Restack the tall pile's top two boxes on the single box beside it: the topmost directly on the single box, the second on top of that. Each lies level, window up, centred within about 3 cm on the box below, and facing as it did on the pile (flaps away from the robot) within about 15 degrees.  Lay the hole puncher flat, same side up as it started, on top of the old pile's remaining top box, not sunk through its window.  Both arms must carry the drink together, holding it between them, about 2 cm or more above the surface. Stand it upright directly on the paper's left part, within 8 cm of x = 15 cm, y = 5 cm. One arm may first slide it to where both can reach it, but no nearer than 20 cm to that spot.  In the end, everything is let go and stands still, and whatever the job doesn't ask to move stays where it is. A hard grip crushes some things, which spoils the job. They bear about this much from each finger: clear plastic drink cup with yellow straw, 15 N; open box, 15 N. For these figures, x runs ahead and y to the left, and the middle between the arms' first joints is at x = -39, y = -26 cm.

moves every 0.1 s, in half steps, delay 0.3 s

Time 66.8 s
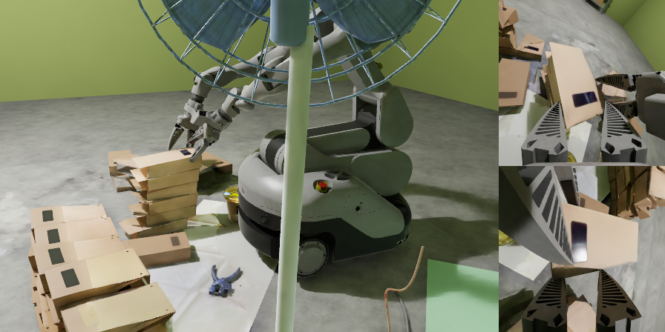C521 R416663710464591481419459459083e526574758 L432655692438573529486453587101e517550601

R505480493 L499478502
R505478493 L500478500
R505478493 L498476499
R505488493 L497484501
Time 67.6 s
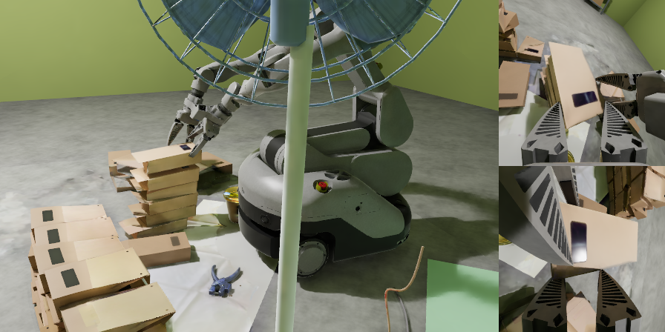C521 R416657710463591482419459458083e525572759 L432649692438573529486453587101e516547599

R505498493
R505498493
R503498493
R503498493
R503498493
R503498493
R503498493
R503498493
R503498482 L498496489
R503498469 L498496478
R500496461 L497496469
R498494461 L495496468
R498494461 L495498468
R498494461e483498494 L495498468
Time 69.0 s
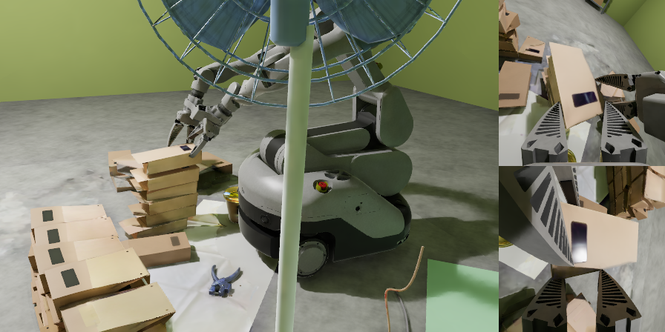C521 R416657707464592482418460458083e525573758 L433649690438573529486453587101e516546597

R498494461e482496495 L495496468
R495490474 L493494480
R496492473 L493494480
R500496468 L497496475
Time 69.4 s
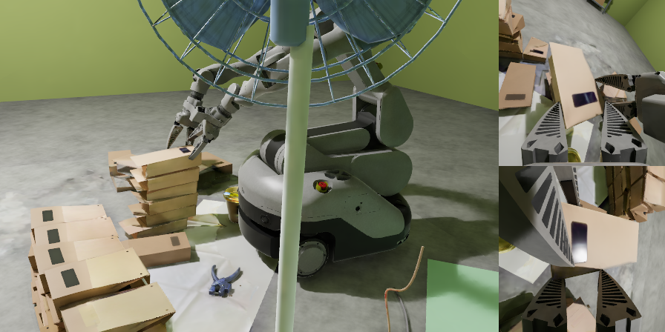C521 R416658701464592482418460458083e523574756 L433650684439573529485453587101e516546591

R500494461 L497496469
R498494461e484498492 L495496468
R498494461e482496491 L494496470
R495488464 L492494469
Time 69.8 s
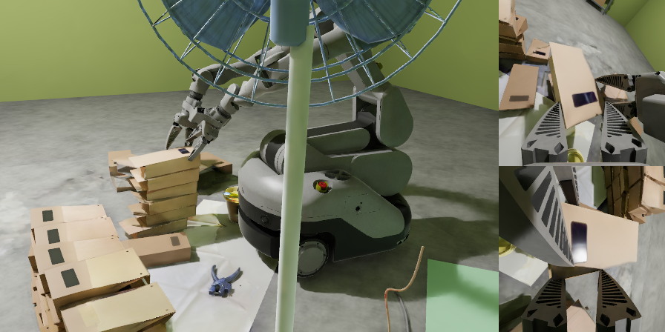C521 R416657697464592482418460458083e521574755 L432649679438573529485453587101e516545587

R497492463498498499500 L494496470
R498494471 L497498480
R497494473 L496496481
R499498470e488498493 L498496478
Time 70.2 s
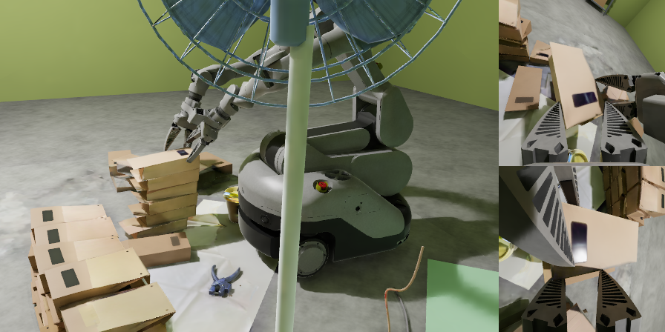C521 R416657691464592482418460458083e518575753 L432649673438573529485453587101e517544582

R499496463e484496492 L496496471500500500500
R495490462 L492494469
R497492463 L494494470
R500494461 L497496469
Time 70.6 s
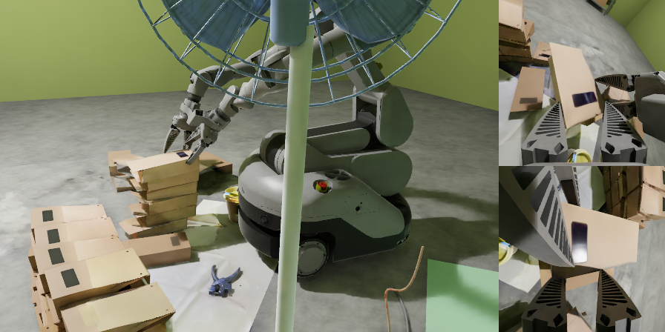C521 R416658686465592482418460458083e516576750 L432649669438573529485453587101e517543578

R500494461 L497498469
R500496472e486492497 L497498480
R500498472e485490499 L499500480
R497494469 L497498475
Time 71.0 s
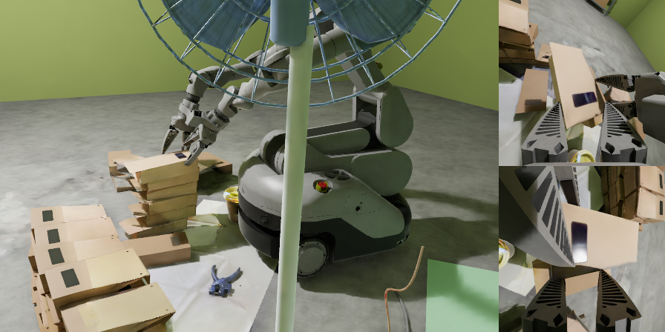C521 R415657680464592482418460458083e514577747 L432649663438573529485453587101e518542574

R498494461497498501500 L497498469
R500498461 L497500469
R501498464 L498500471
R499498463 L496500471
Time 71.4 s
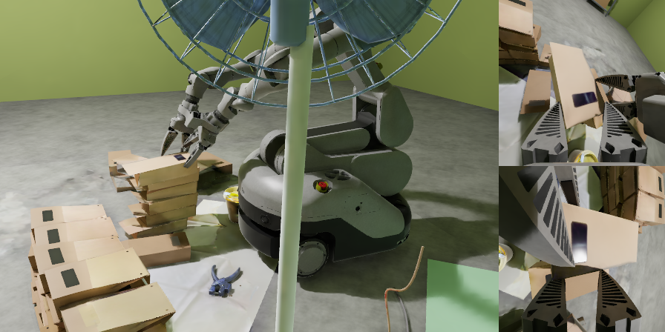C521 R415657675464592482419460458083e511577745 L432649658438573529484453587101e519541570

R500498468e483494489 L497498475499500502500
R500502468e482492491 L497502475
R496500466 L495502474
R497502463 L496504471
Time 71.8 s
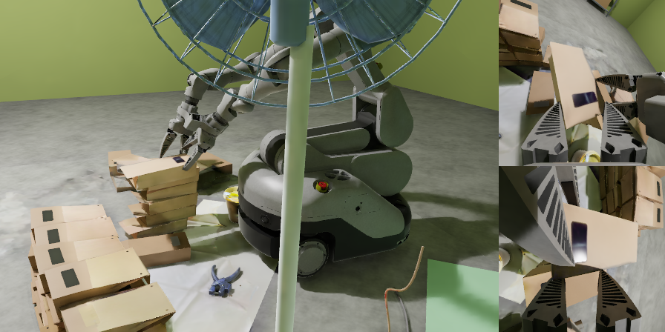C521 R415658669464592482419460457083e509579741 L432650652439574529484453587101e521540566

R499504463 L496506471
R500506466 L497506473
R500504468e486498486 L499504476
R501508468e485496488 L496508477
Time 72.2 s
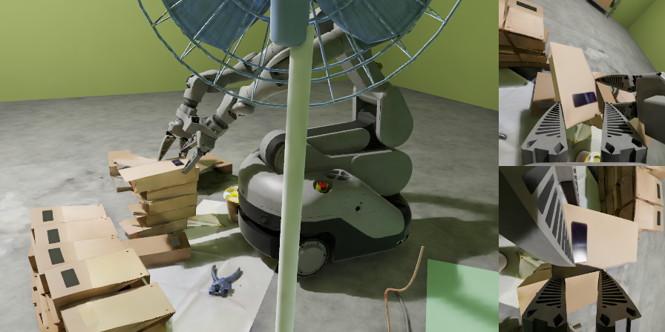C521 R415659664464592481419460458083e507579738 L432651647438573528484453587101e522540563

R497508469 L494510476
R498512467498498499500 L495514474
R500514466 L497516473
R500514466 L497516473499498502500
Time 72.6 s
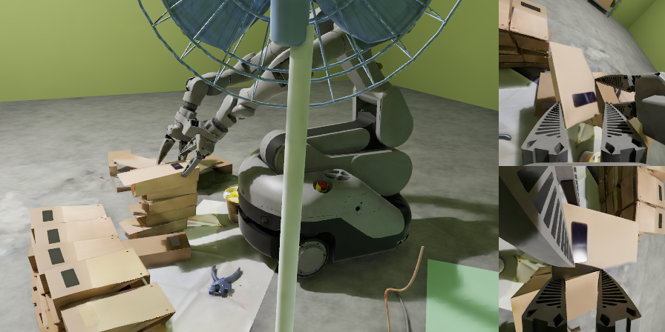C521 R415661659464592482419460457083e505579735 L432653642438573528484453587101e524540561

R501508475 L498512482
R502512477 L497514486
R500518477 L498520484
R502522473e494502487 L499524480
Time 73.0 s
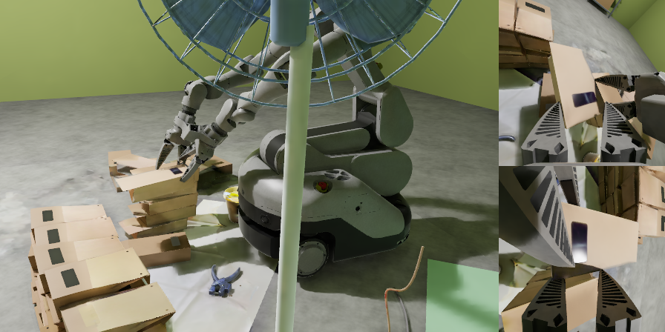C521 R415664654465592482419460457083e504581731 L431656637438573528484453587101e525541559

R501522475e494500487 L498524482
R499518476 L496524481
R502514479 L499516487
R505516482 L500520489
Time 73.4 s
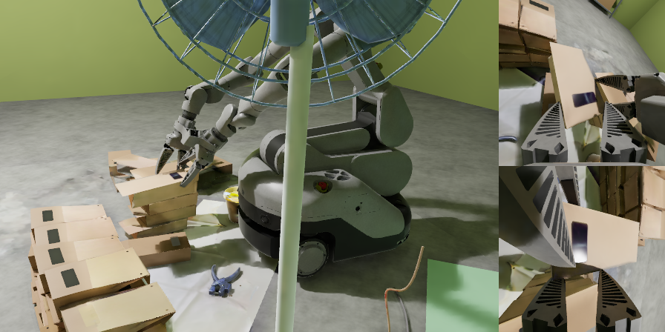C521 R415668651464592482419460457083e503582728 L431660634438573528483453587101e526543559

R502522484 L499526491
R505528482 L502532490
R505530482 L501530492
R504530484 L501530492
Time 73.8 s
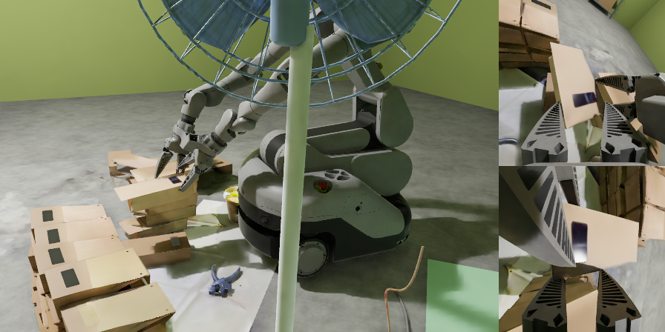C521 R414672649464592481419460457083e503583725 L431664632437573528483453587101e526544559

R504526484 L502526494
R505526487 L501528496
R504528491 L501530498
R505532491 L502532501
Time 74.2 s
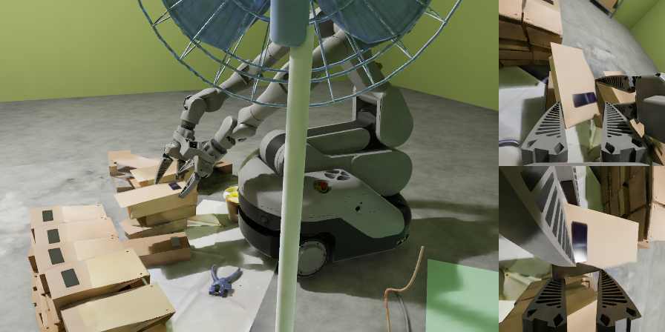C521 R414677647465592481419460457083e504584722 L431669629437573528483453587101e526548561

R507534492 L504534501
R507534492 L504534501
R507534492 L504534500
R507530492 L504530501
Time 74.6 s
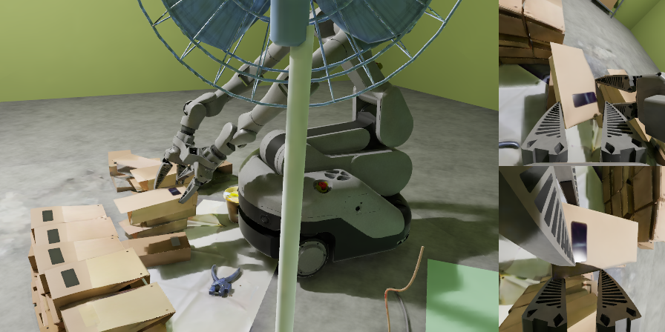C521 R414682646464591481419460457083e504586719 L430674629437573528483453586101e526551563

R509532493 L504530501
R509534493 L504530501
R511536494 L504534501
R510534495 L503534503
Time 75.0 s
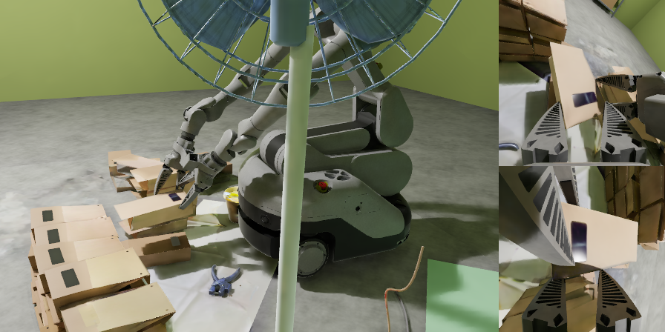C521 R413688646464591481419459457083e505587716 L430680628437573528483453586101e527554566

R510534495 L505534504
R510532495 L505530504
R509532493 L504530501
R509534493 L504532501
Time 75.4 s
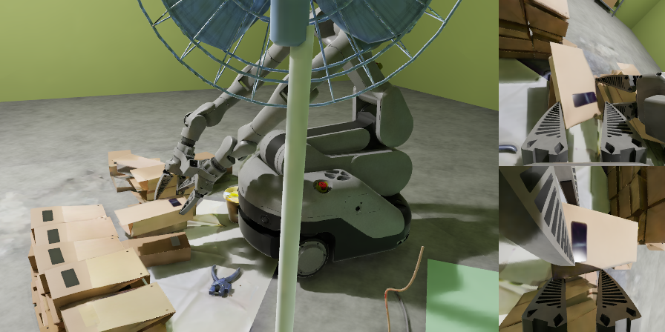C521 R413694646464591481419459457083e506588714 L430686628437573528483453586101e527558569

R509534493 L504534501
R507532494 L503534503
R507532492 L503532503
R505526491 L503528503
